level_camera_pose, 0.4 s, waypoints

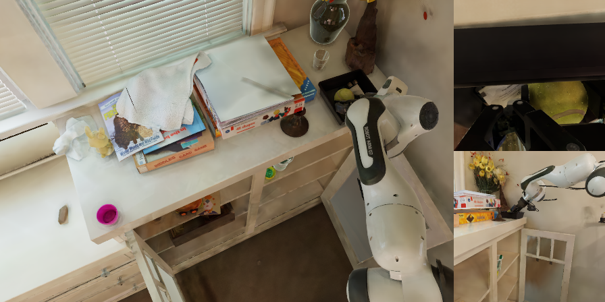R 392 947 666, -27 72 64, -93 -2 -37, 62. Camera 979, 0 89 45, 100 1 0
R598737417473572564407498463062

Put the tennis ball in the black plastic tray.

R598734417474571566407500463077
